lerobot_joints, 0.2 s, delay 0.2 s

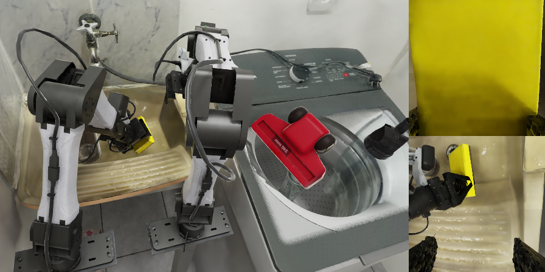R joints -16 89 74 -63 -19 -10, 318 -179 678, 28 25 -93, -4 -96 -27, 64. L joints -23 125 54 12 20 -42, 368 -79 458, 30 -51 -80, 13 -81 57, 67. Camera -250 1 1253, 57 -29 -77, -29 -95 14
{"right_j1.pos": -15.8, "right_j2.pos": 89.0, "right_j3.pos": 73.8, "right_j4.pos": -62.9, "right_j5.pos": -18.6, "right_j6.pos": -9.9, "right_grip.pos": 68, "left_j1.pos": -23.1, "left_j2.pos": 124.5, "left_j3.pos": 54.0, "left_j4.pos": 11.6, "left_j5.pos": 19.9, "left_j6.pos": -42.5, "left_grip.pos": 71}

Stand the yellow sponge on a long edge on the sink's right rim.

{"right_j1.pos": -15.6, "right_j2.pos": 90.2, "right_j3.pos": 72.4, "right_j4.pos": -60.9, "right_j5.pos": -20.5, "right_j6.pos": -8.6, "right_grip.pos": 67, "left_j1.pos": -23.8, "left_j2.pos": 115.3, "left_j3.pos": 45.4, "left_j4.pos": 24.8, "left_j5.pos": 29.0, "left_j6.pos": -47.6, "left_grip.pos": 67}
